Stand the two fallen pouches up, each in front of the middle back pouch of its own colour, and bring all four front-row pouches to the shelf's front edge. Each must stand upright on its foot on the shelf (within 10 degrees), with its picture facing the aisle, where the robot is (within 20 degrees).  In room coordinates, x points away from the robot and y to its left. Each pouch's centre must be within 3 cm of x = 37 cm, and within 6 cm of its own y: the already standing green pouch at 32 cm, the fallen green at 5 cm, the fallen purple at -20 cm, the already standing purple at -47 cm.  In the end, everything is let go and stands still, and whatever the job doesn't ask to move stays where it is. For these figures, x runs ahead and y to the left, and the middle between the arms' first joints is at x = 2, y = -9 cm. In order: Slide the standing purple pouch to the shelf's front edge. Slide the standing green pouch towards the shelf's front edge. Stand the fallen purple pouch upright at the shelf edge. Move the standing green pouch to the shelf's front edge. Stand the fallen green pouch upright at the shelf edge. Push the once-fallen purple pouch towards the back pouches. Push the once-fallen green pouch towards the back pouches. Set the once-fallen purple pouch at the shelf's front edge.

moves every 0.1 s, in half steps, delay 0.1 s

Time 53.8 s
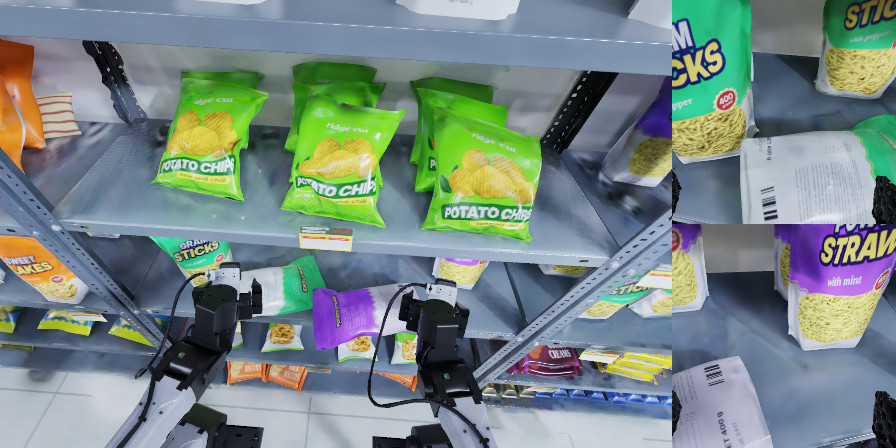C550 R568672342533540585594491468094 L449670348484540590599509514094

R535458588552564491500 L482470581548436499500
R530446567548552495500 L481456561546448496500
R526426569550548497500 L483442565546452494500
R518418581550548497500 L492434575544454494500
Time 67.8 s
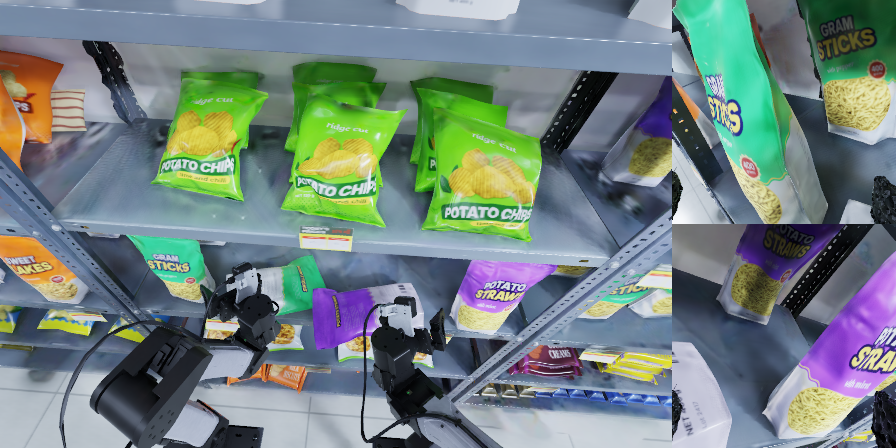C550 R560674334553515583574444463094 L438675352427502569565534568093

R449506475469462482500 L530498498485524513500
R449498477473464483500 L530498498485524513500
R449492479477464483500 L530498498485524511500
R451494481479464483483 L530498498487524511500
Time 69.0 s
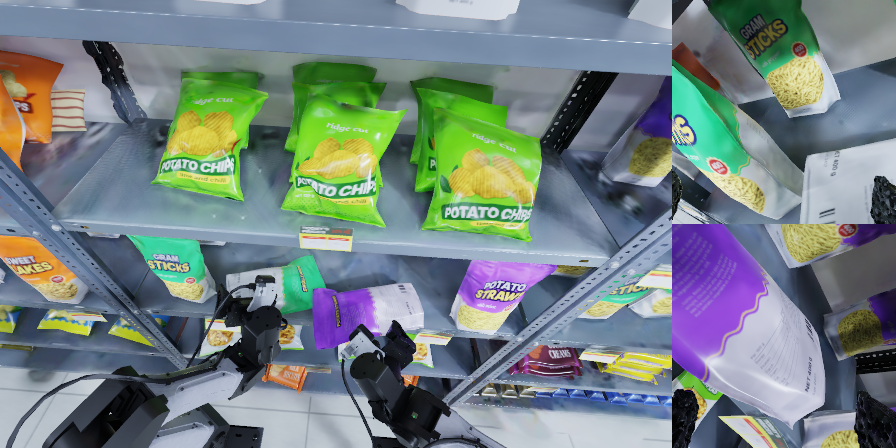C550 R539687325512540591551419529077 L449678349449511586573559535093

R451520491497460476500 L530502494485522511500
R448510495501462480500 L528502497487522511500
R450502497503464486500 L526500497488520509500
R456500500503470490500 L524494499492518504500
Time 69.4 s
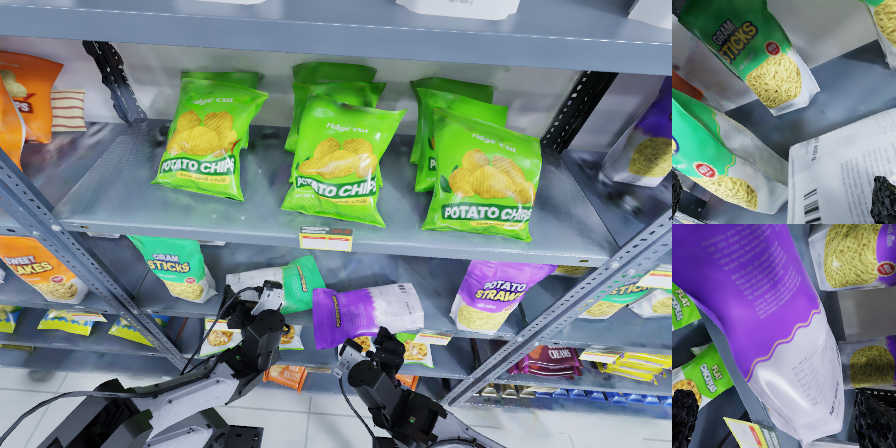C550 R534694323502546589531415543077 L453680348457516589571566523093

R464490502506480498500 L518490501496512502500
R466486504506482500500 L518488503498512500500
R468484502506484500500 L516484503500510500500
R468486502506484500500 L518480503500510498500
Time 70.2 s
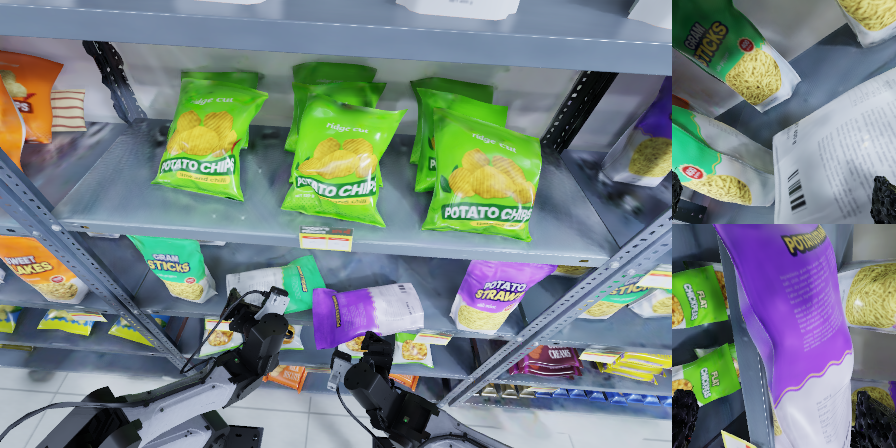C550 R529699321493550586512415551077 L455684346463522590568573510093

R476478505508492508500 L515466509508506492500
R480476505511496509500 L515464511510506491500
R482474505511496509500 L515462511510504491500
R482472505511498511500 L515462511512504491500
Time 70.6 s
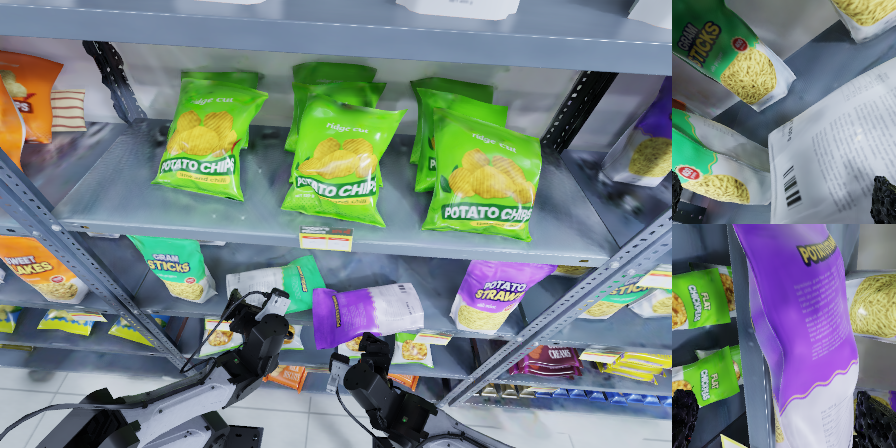C550 R528700321491551585509415552077 L456685346464524590567574507093

R484474505509498510500 L513464511510504491500
R488478505508500508500 L508476508508502494500
R494482506506500506500 L506484506506502496500
R496486506504502504500 L502492502
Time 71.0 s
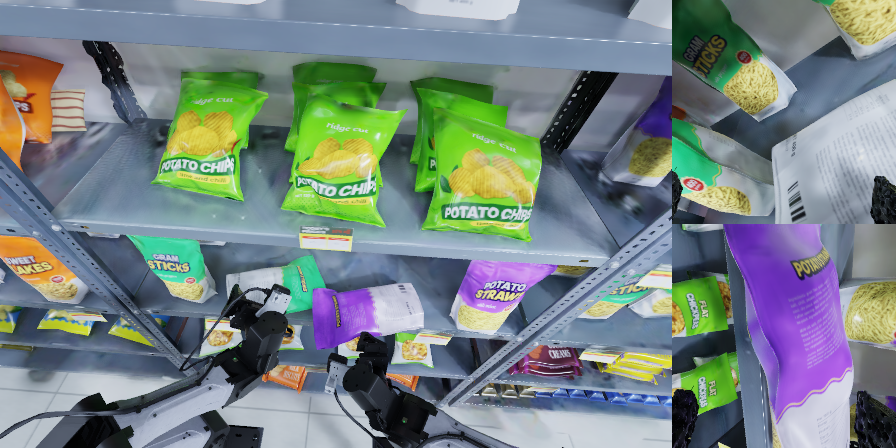C550 R526699321488550586510414551077 L457681347466522592569572508093

R500488504 L502494502
R502492504 L500496502
R502492502
R500492502
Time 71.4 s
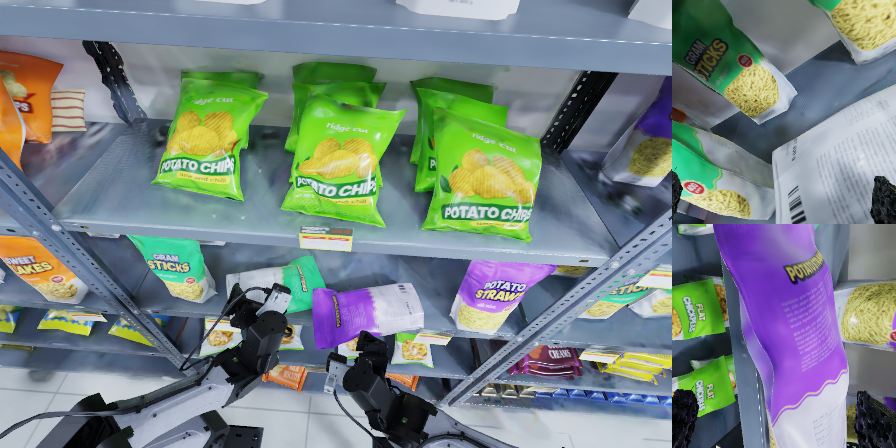C550 R526698321488549587510414550077 L458680347467521592570571509093

R500492502
R500494502
R498494502
R498494502
R498496500
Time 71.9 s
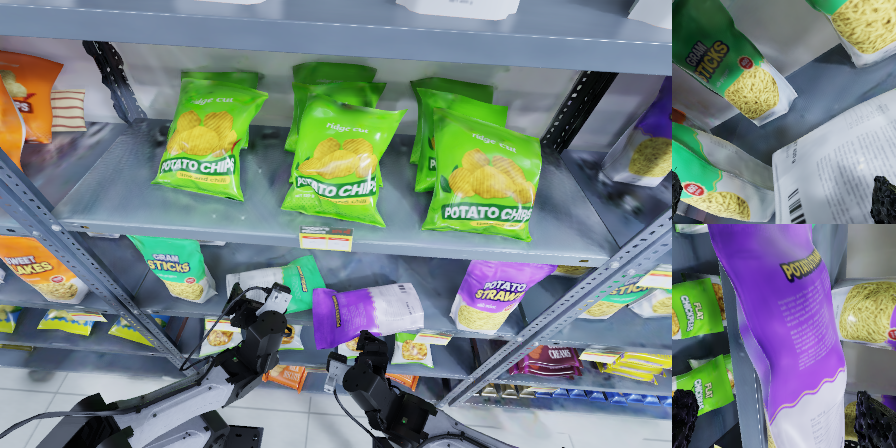C550 R526697322488548587511414549077 L458680347467520592570571509093

hold
hold
hold
hold
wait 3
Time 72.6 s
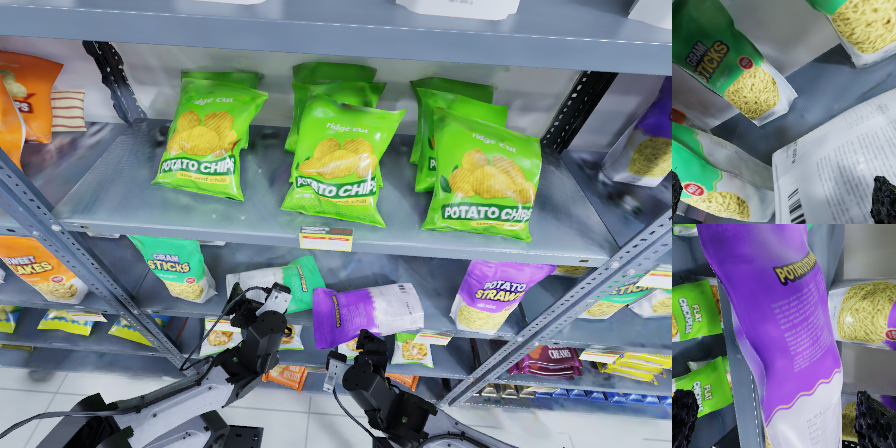C550 R525697322488548587511413549077 L458680347467520592570571509093

R495508522506498502500
R488512545514498501500
R483514563514496503500
R477522563510490501500
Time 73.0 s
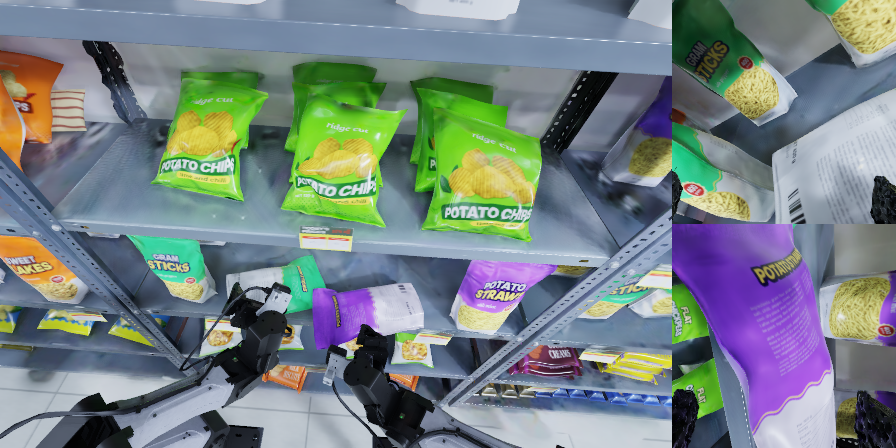C550 R526697326491545589513412546077 L458680347467520592570571509093

R473508560510486505500
R467498554513484509500
R468498546513484509500
R468500542510486507500
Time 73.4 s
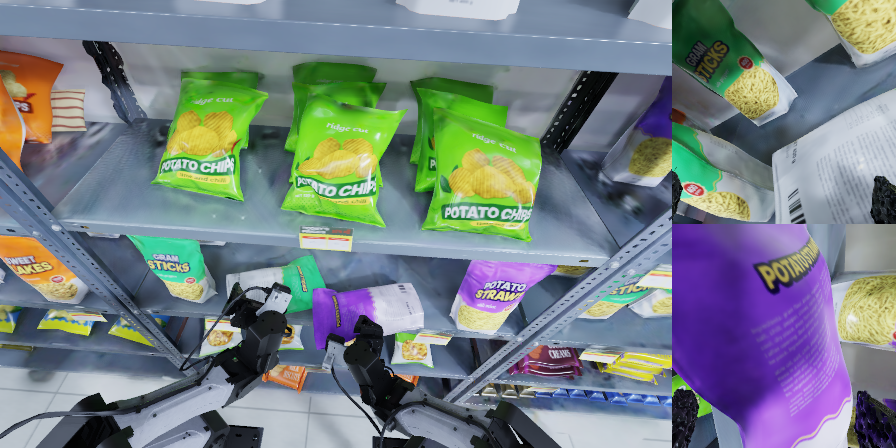C550 R526703334493546588511412547077 L458680347467520592570571509093

R470494540511488509500
R470492540511488509500
R474484531511488509500
R477484519510490507500
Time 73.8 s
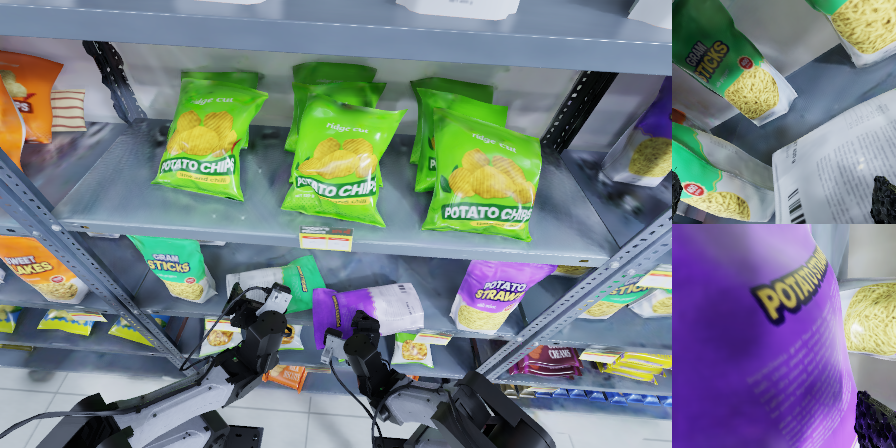C550 R524705339492546589511412546077 L458680347467520592570571509093

R480472507516488503479
R484470503520488499479
R486468499522488497489
R490470499520490499500
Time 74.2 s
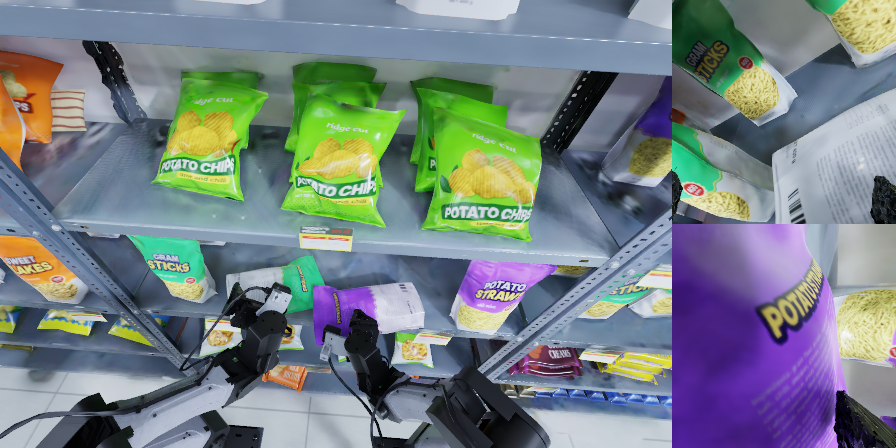C550 R523703341490542590511410543058 L458680347467520592570571509093

R492468498522492501500
R494464498524494501500
R496462496526494501500
R496462496526494499500
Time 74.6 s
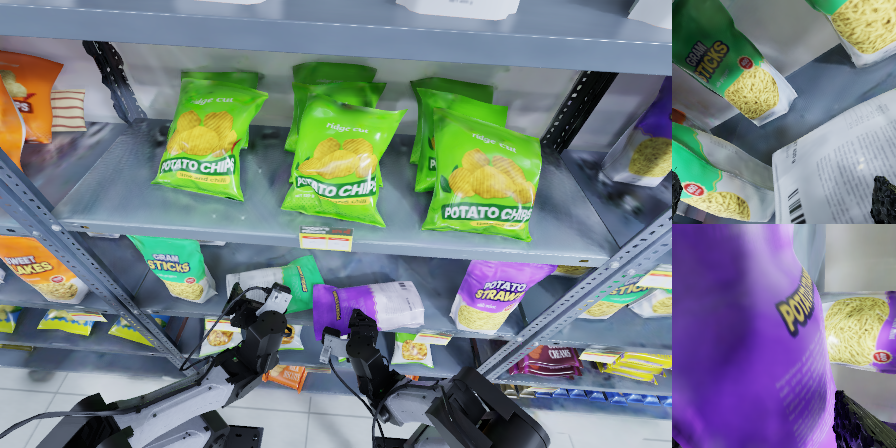C550 R522701340488538592508408539057 L458680347467520592570571509093

R498464496524496501500
R498470498518496501460
R500476498516498501460
R500478500514498501460
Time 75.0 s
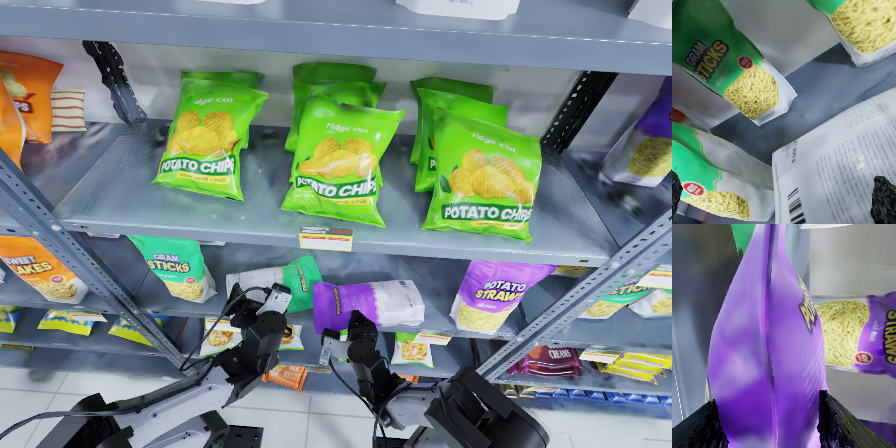C550 R522699340487533594506406534042 L458680347467521592570571509093

R500478500512498503461
R500478500512498503461
R500478500512498503461
R500478500512498503490
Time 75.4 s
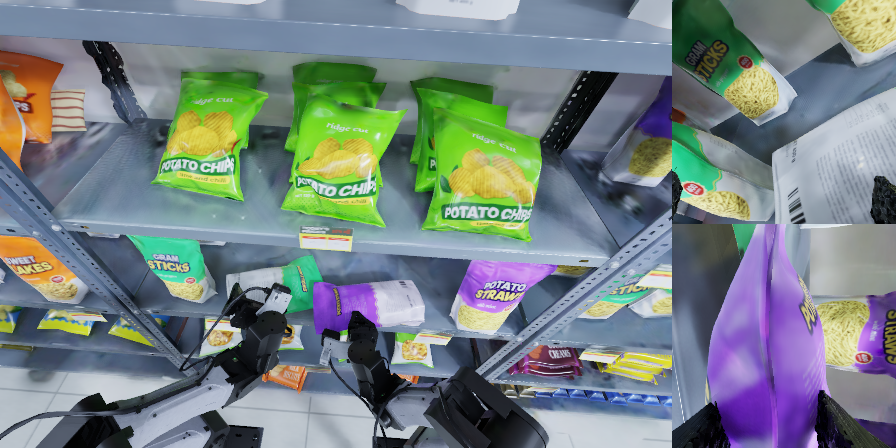C550 R522699340487533594506406534041 L458680347467521592570571509093

R498476502512498503490
R494476504512498505490
R492476506510498505490
R492476508510500505490
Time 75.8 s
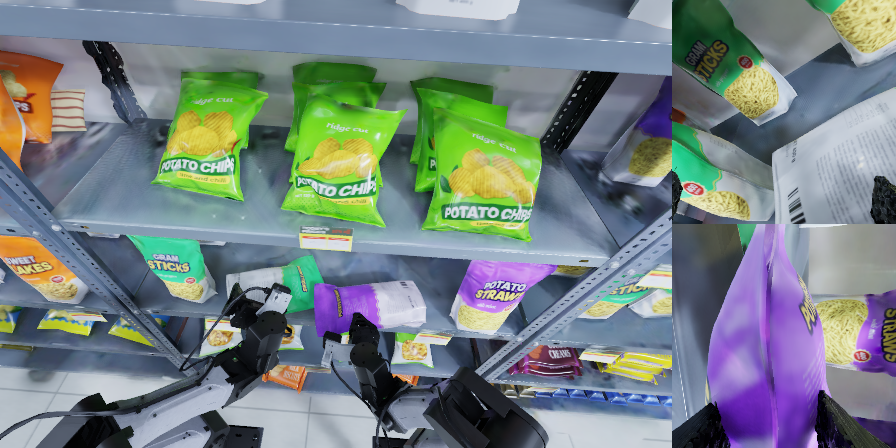C550 R523699339486531594506406532041 L458680347467521592570571509093

R494480506508500504490
R496486504
R498492502
hold
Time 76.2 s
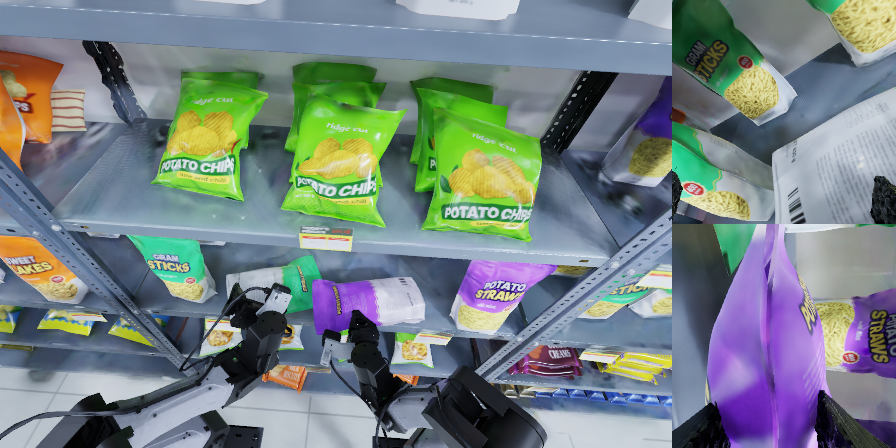C550 R522697340485528595507405529041 L458680347467521592570571509093

hold
hold
hold
hold
R502476506504500504490 L492496504508492494500
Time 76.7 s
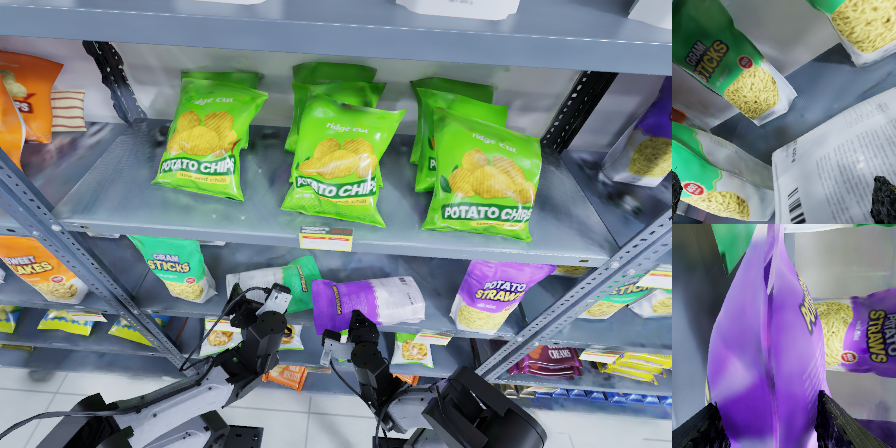C550 R522697340486527595507404528041 L458680347467521592570571509093

R506452508511500509490 L482492507513484487500
R513440517511500525490 L475488511521478481500
R519438525510498540490 L463480512527472475500
R521450527504496546490 L459474514531468472500
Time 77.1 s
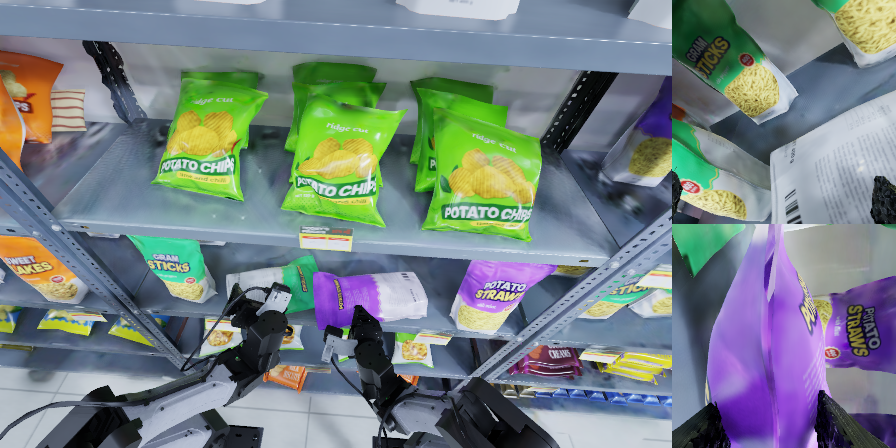C550 R524690341486521597514404523041 L457681348464519591571569513093

R511452523503490552490 L459470512532468470500
R501442522505484556490 L461470512532468470500
R499434522507482560490 L459468512534466470500
R497430524507482560490 L459468512534466470500
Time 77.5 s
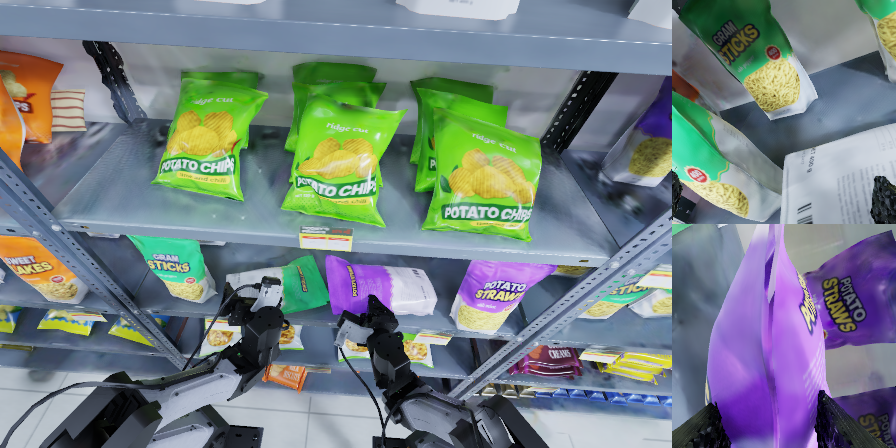C550 R531684345486515598535408519041 L452679350455514588575559529093

R493424524507480562490 L459466514534466470500
R491418526505478562490 L461462514536466468500
R493416526503478562490 L463460516538468468500
R495418524501478562490 L467456518540468468500
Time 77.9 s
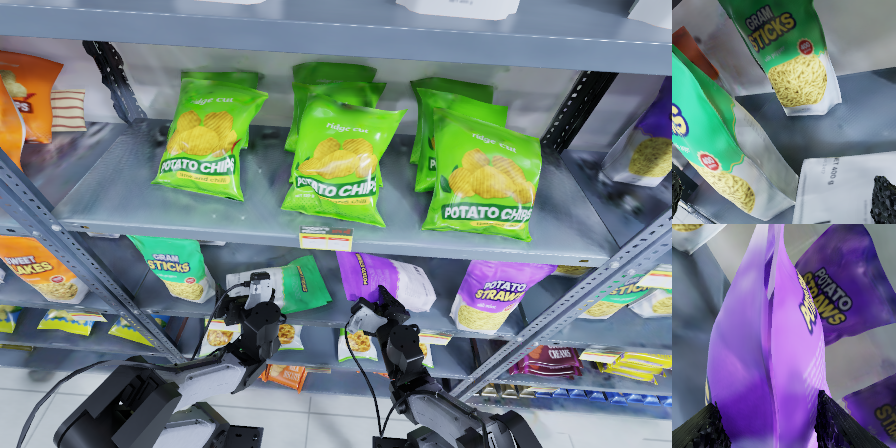C550 R535678349483510598556419518040 L446679352444510583575548545093

R495422522499476562490 L467458518540468468500
R495430522495476562490 L465458518538468468500
R495434522493474562490 L465460518538466468500
R495434522493474562490 L465464516536466470500
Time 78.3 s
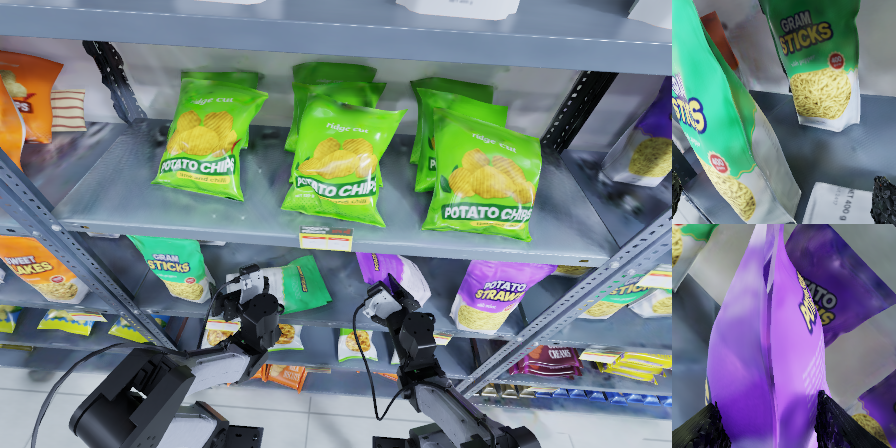C550 R539672354479508597575437521040 L442676354435507576573532560093

R497434522493474562490 L465468516534468470500
R497442522493474562490 L465472514533468472500
R495452522491474561490 L463476512531468474500
R497466522489474563490 L474488509521476483500
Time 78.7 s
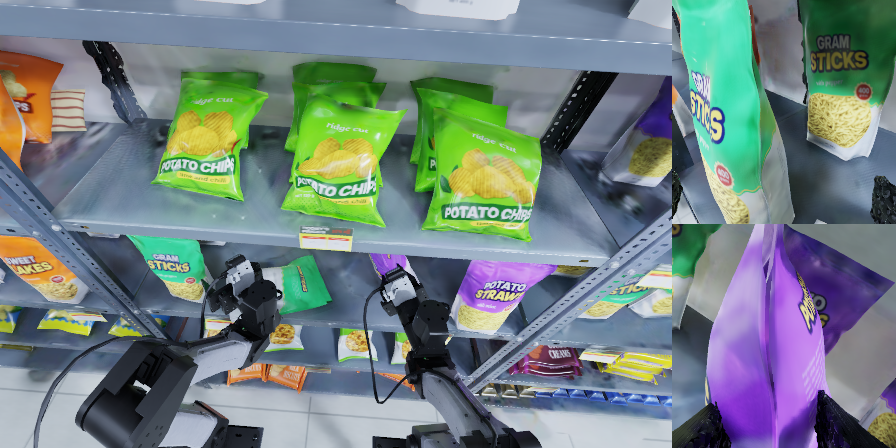C550 R543667358475506597588459526040 L437671356426505567567511573093

R499468524489474563490 L482494503511484489500
R499472522495476552490 L490496501506488496500
R493468516502478542490 L492494502504490498500
R486474509506478532490 L494492504504492498500
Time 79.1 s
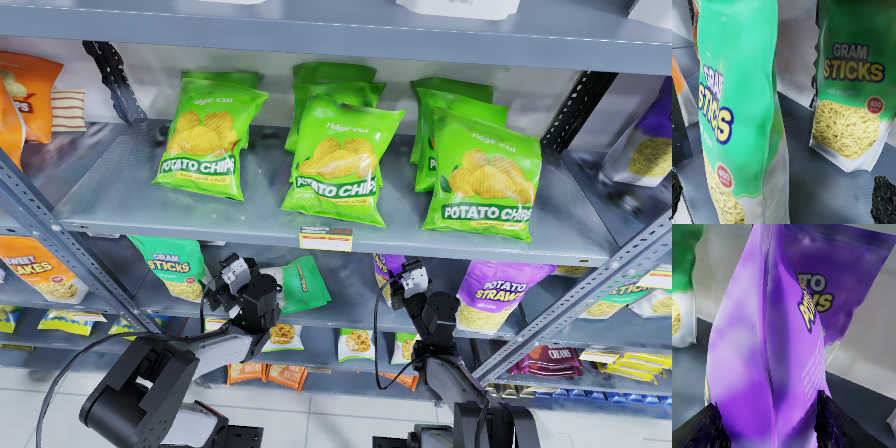C550 R548670362471509595594483530040 L435671357423505564564504577093

R482478505505478526490 L494492504502492498500
R486482505505480522490 L494492504502494500500
R488486503503482520490 L496498500
R490490503501484518490
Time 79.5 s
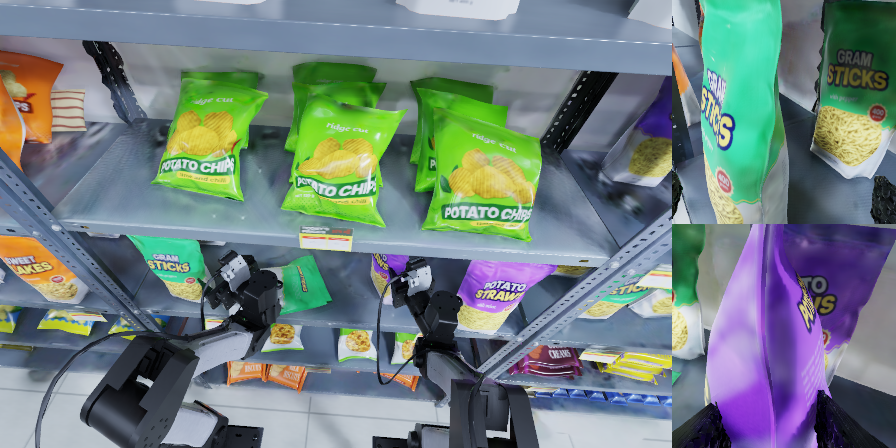C550 R548670363468505594594490533040 L435670357421505561562502579093

R490494503501484518490
R488492501499484516490
R488492499499486514490
R486490497499486512490
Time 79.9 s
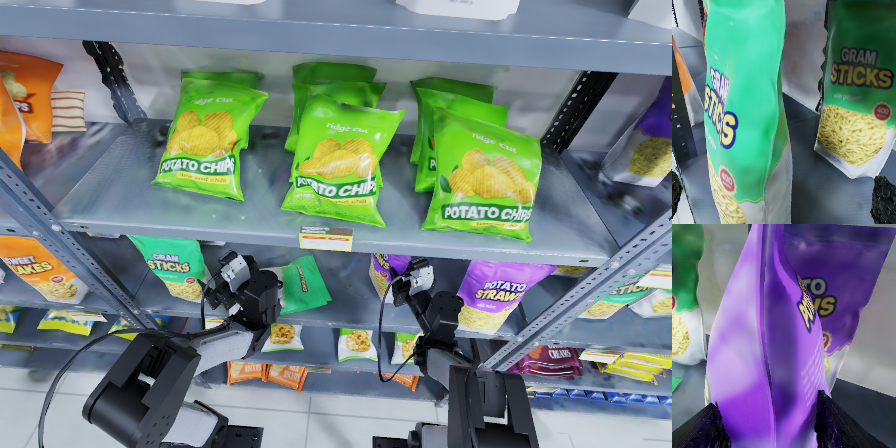C550 R549671364466503594594493534040 L434670357421505561561502579093

R486490497499486512490
R486490497499486512490
R486490497499486512490
R486490497499488510490
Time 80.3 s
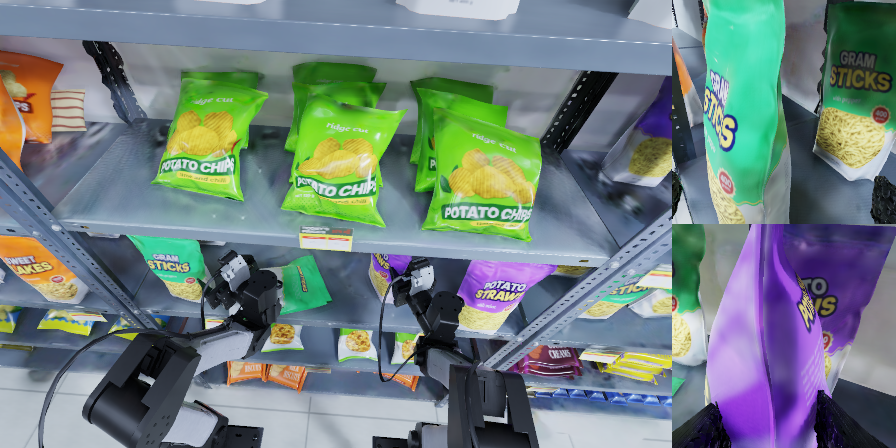C550 R548671364465503594594494535040 L435670357421505561561502579093

R488490499500490506490
R492490500500492504490
R498490502
R502490504
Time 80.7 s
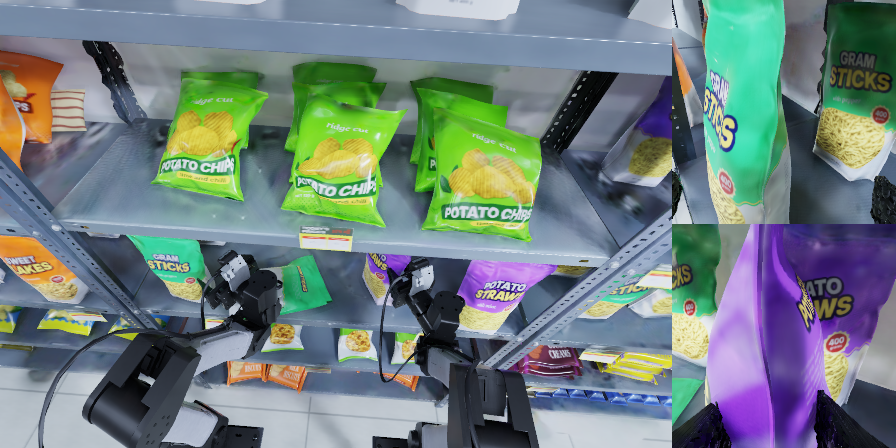C550 R546670364460503592592499540040 L435670357421505561561502579093

R504494502
R504498502
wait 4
L474498509500492502500
L449494521502482504500
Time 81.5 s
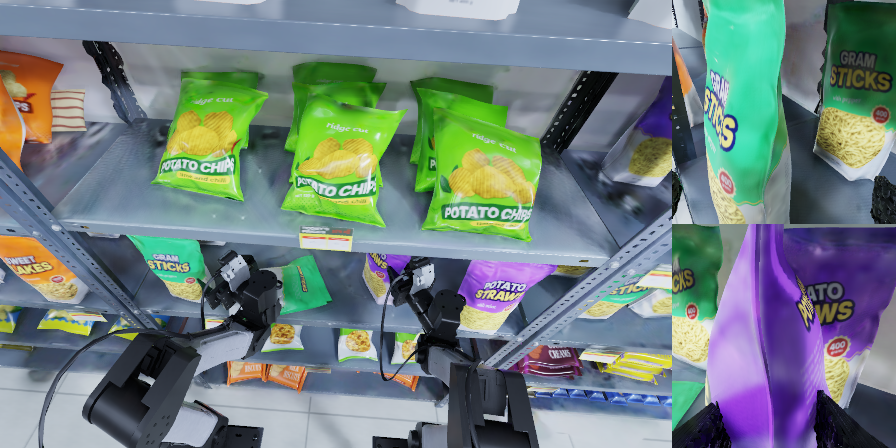C550 R546670364460502591591499540040 L434670357421505561561502579093

L425490530504476506500
L422478536508476504500
L434462540514482501500
L442456539516488501500
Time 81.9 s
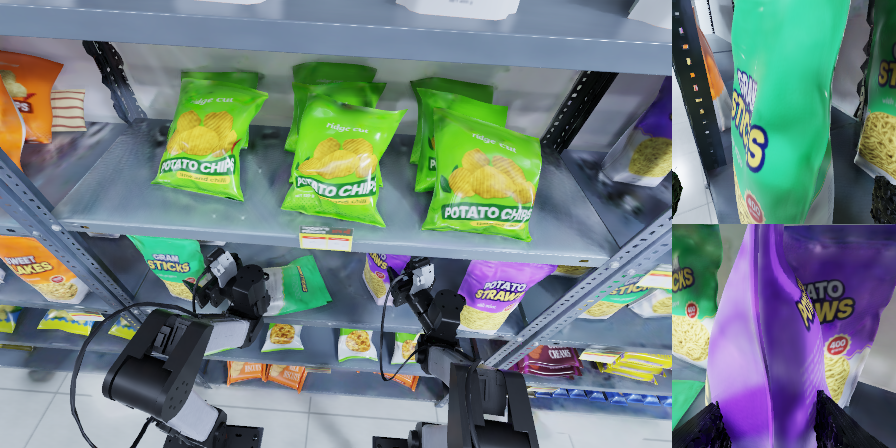C550 R547670364460503591591499540040 L422673359412503547548508588093

L456464536514494501500
L462474534510498501500
L480474531510502499460
L493476526510504499460
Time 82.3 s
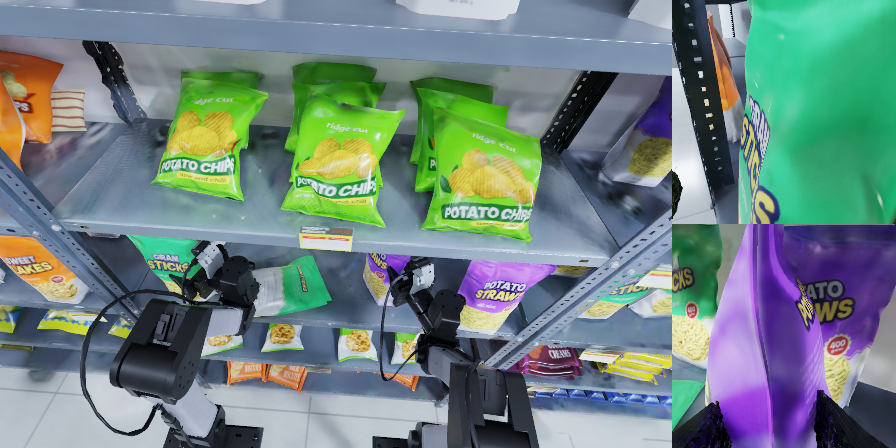C550 R547670364460503591591499540040 L414671362409501541541506591084

L499478520508504500460
L497482514508502500460
L497480514508502500460
L497480514508502500460
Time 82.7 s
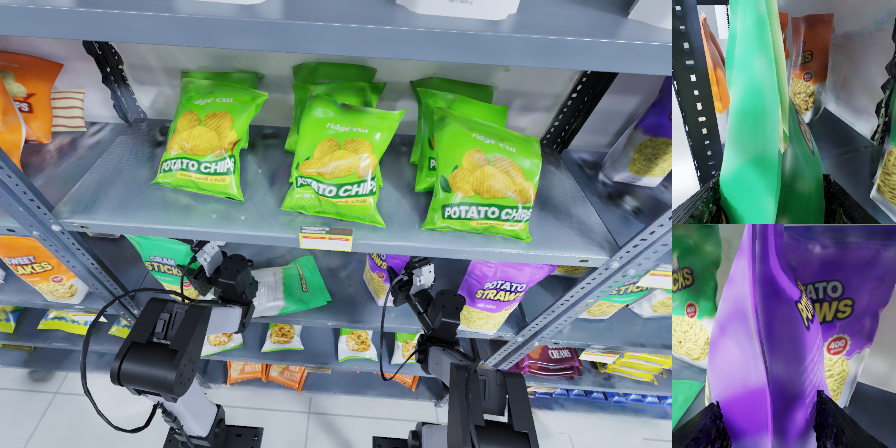C550 R547670364460503592592499540040 L414671363409501542542506590045

L497480512508502500460
L499480512510502497460
L498466504510496497490
L496456496508490498490
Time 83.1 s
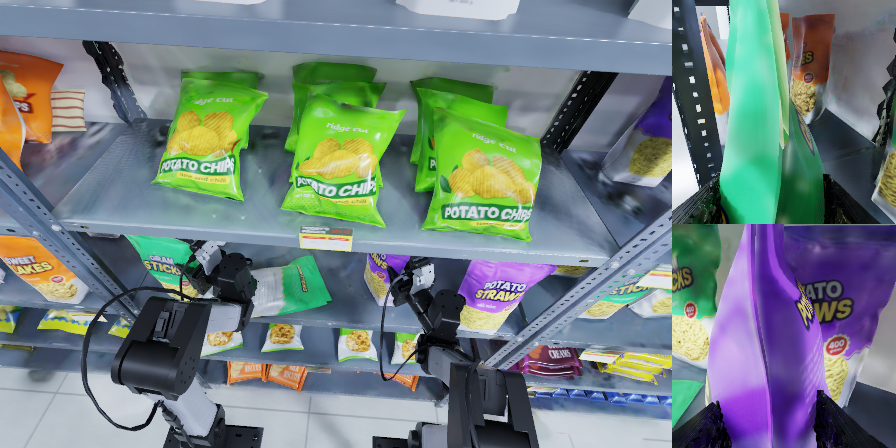C550 R547670364460503592592499540040 L413670364409501542542506591045

L487462481508478500490
L480470465508470500490
L478476459508468500490
L482488465508472498490
